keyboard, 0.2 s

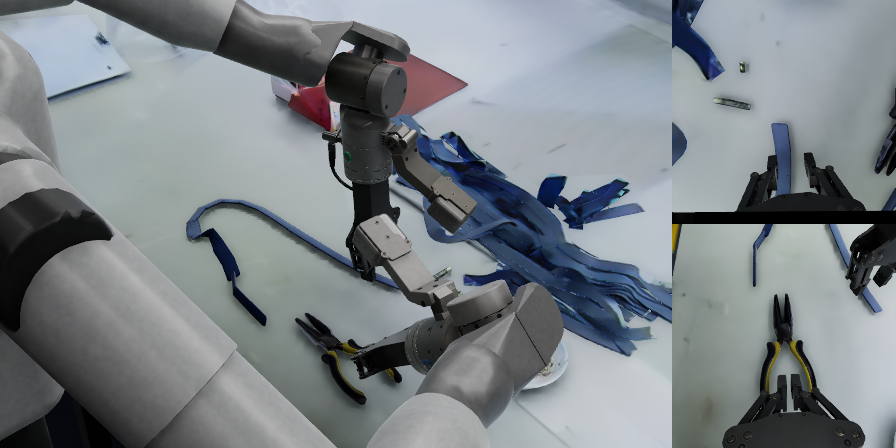R 33 828 794, -42 71 57, 80 0 60, 5. L 50 840 960, 7 100 -6, -55 -1 -84, 29. Camera 871, 0 63 78, 100 0 0

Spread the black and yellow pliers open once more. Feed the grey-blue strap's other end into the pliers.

R> d1 x1 L> d4 w1 q1
